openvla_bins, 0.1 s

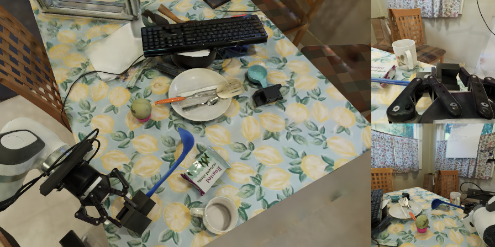R -143 218 569, 80 60 -5, -57 74 -36, 46. Camera 717, 0 -45 -89

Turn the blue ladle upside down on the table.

127 130 133 129 127 128 16
